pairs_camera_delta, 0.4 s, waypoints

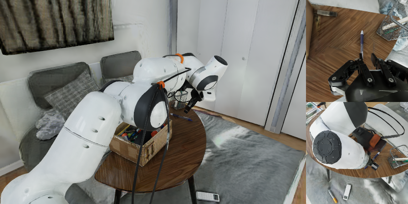R 193 42 1033, -29 63 72, 55 -51 67, 32. Camera 583, -5 -89 -45

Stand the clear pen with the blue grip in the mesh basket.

position x=+4 y=+51 z=+22 rotation rx=-1.3 ry=+1.5 rz=+1.3
